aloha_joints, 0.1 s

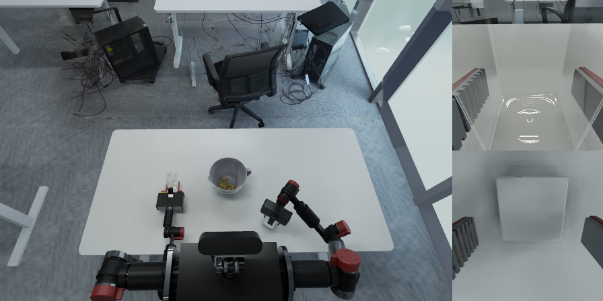R joints 139 -71 -131 -99 50 121 -97, 301 -240 65, 0 0 -100, 53 85 0, 70. L joints -74 -118 88 -88 30 -9 -2, 520 303 39, 99 1 -17, 1 -100 0, 57. Camera -88 17 1369, 53 -1 -85, -1 -100 1
[-1.290, -2.064, 1.537, -1.533, 0.532, -0.160, -0.039, 0.81, 2.429, -1.240, -2.283, -1.720, 0.878, 2.119, -1.699, 1.00]

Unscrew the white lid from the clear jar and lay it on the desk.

[-1.284, -2.064, 1.540, -1.538, 0.533, -0.160, -0.040, 1.00, 2.429, -1.240, -2.283, -1.720, 0.878, 2.119, -1.699, 1.00]
